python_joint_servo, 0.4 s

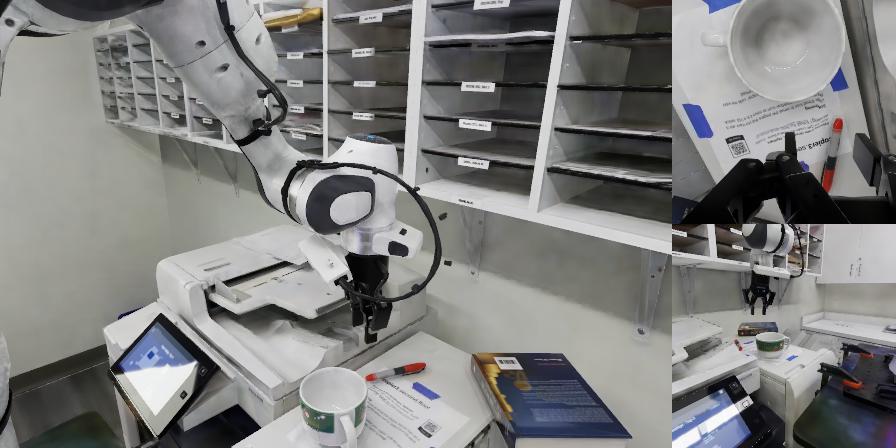R joints 3 16 -8 -128 10 147 11, 559 -31 161, 5 7 -100, 41 91 9, 48. Camera 7 -466 595, 70 64 -32, 67 -74 -1
arm.servo_j([0.060, 0.272, -0.139, -2.234, 0.168, 2.562, 0.196])
arm.gripper.move(0.048)

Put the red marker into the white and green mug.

arm.servo_j([0.125, 0.518, -0.153, -2.041, 0.140, 2.642, 0.330])
arm.gripper.move(0.043)
